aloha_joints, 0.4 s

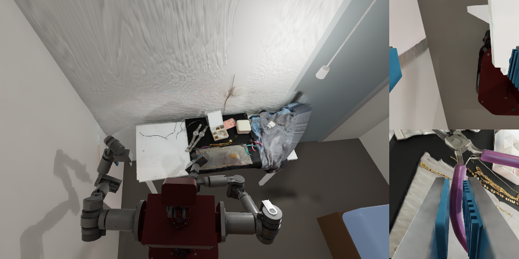R joints 150 -104 2 86 12 -108 -133, 444 -85 117, 73 -14 -67, 40 -72 57, 9. L joints -122 -77 112 -115 -33 138 -39, 365 393 119, -1 2 -100, 1 -100 -2, 74. Camera -122 -37 1321, 54 -1 -84, 2 -100 3
[-2.131, -1.338, 1.952, -2.015, -0.579, 2.417, -0.674, 1.00, 2.615, -1.809, 0.040, 1.504, 0.216, -1.885, -2.326, 0.12]

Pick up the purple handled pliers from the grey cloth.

[-2.131, -1.338, 1.952, -2.015, -0.579, 2.417, -0.674, 1.00, 2.630, -1.841, 0.005, 1.480, 0.218, -1.891, -2.349, 0.00]
